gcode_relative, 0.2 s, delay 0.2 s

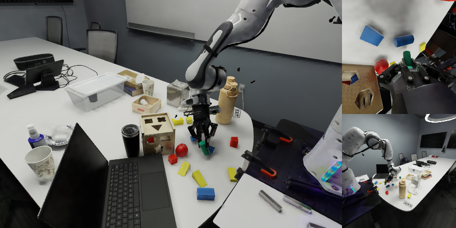R 397 38 68, -49 47 -73, -87 -21 45, 29. Camera 120 598 609, 54 -65 -54, -76 -65 2

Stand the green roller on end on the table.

G91 G1 X0.5 Y3.4 Z-9.6 A3.1 B-5.5 C3.5 S0.0
